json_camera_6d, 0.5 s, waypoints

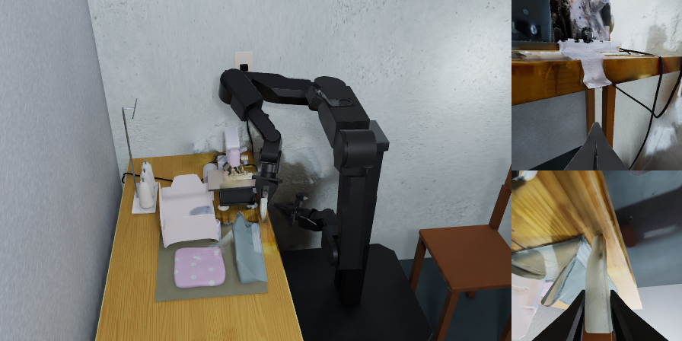R 30 112 1780, -13 99 6, 97 14 -19, 24. L 83 140 2014, -90 -34 25, 41 -52 75, 0. Camera 1188, 0 -83 -56
{"right": {"position": [0.030, 0.112, 1.780], "rotation": [0.199, -0.033, 0.979, 0.971, 0.144, -0.193], "gripper": 0.024}, "left": {"position": [0.083, 0.140, 2.014], "rotation": [0.125, -0.782, -0.611, 0.409, -0.520, 0.750], "gripper": 0.000}}

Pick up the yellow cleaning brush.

{"right": {"position": [0.031, 0.114, 1.781], "rotation": [0.196, -0.036, 0.980, 0.971, 0.144, -0.188], "gripper": 0.014}, "left": {"position": [0.084, 0.142, 2.016], "rotation": [0.125, -0.782, -0.610, 0.402, -0.522, 0.752], "gripper": 0.000}}
